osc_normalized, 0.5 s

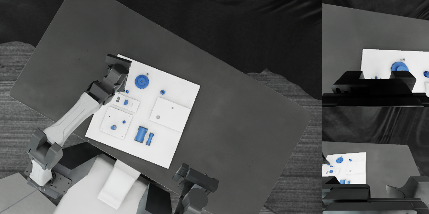R 337 -246 227, 74 1 -67, 2 -100 1, 74. L 504 169 35, 50 9 -86, 17 -99 0, 24. Camera 442 -57 1194, 4 2 -100, 47 -88 0

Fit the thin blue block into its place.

[0.000, 0.000, 0.000, 0.000, 0.000, 0.000, -1.00, 0.000, 0.000, 0.001, 0.000, 0.000, 0.000, 0.33]
